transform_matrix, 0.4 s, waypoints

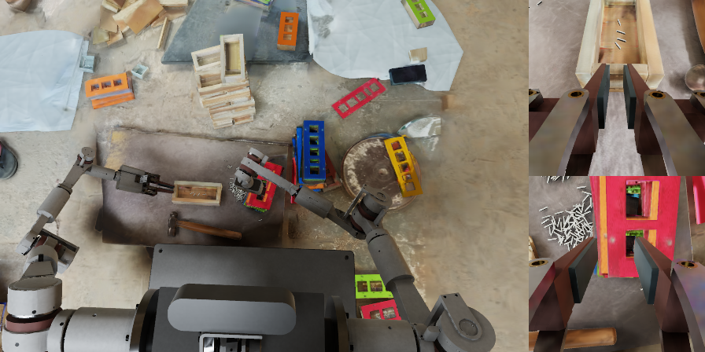R 475 21 105, 19 -5 -98, -26 -97 0, 32. L 490 341 46, -1 -80 -59, -100 1 0, 12. Camera 36 -44 1443, 35 2 -94, 4 -100 -1
right matrix: 0.948 -0.258 0.189 0.475 -0.252 -0.966 -0.052 0.021 0.197 0.002 -0.980 0.105; gripper: 0.032
left matrix: -0.009 -1.000 -0.011 0.490 -0.594 0.014 -0.804 0.341 0.804 0.000 -0.594 0.046; gripper: 0.012

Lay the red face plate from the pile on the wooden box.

right matrix: 0.945 -0.256 0.204 0.476 -0.251 -0.967 -0.053 0.028 0.210 -0.001 -0.978 0.102
left gripper: 0.013
